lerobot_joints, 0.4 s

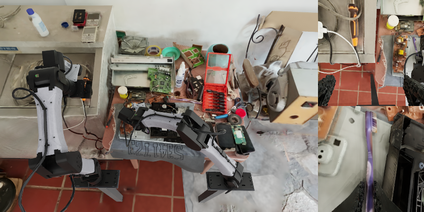R joints 63 138 109 -51 33 45, 303 92 23, 54 -12 -83, 18 -95 25, 16. L joints 12 77 98 -85 7 10, 273 350 313, 45 -1 -89, 1 -100 2, 94. Camera -192 24 964, 53 0 -85, 2 -100 1
{"right_j1.pos": 63.3, "right_j2.pos": 138.1, "right_j3.pos": 108.9, "right_j4.pos": -51.0, "right_j5.pos": 32.6, "right_j6.pos": 45.4, "right_grip.pos": 17, "left_j1.pos": 11.9, "left_j2.pos": 76.9, "left_j3.pos": 98.5, "left_j4.pos": -84.9, "left_j5.pos": 6.7, "left_j6.pos": 9.7, "left_grip.pos": 100}

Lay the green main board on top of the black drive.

{"right_j1.pos": 64.0, "right_j2.pos": 139.4, "right_j3.pos": 124.8, "right_j4.pos": -65.9, "right_j5.pos": 32.4, "right_j6.pos": 46.2, "right_grip.pos": 17, "left_j1.pos": 11.9, "left_j2.pos": 76.9, "left_j3.pos": 98.5, "left_j4.pos": -84.9, "left_j5.pos": 6.7, "left_j6.pos": 9.7, "left_grip.pos": 100}
